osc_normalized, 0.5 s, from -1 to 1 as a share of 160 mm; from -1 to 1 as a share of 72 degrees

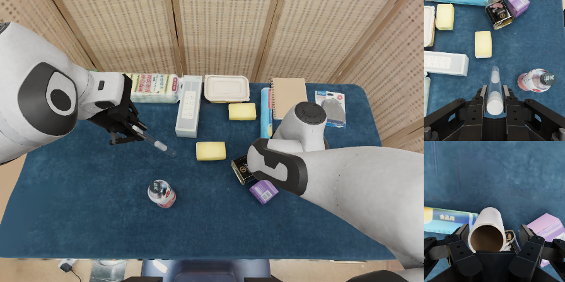R 486 -246 80, 0 -2 -100, -100 -4 0, 70. L 480 166 303, 0 -38 -93, -100 -2 0, 20. Camera 222 -18 850, 39 -1 -92, 1 -100 2

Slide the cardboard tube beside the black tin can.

[0.004, -0.002, 0.003, 0.001, -0.004, 0.003, 0.93, 0.000, 0.000, 0.000, 0.000, 0.000, 0.000, 1.00]
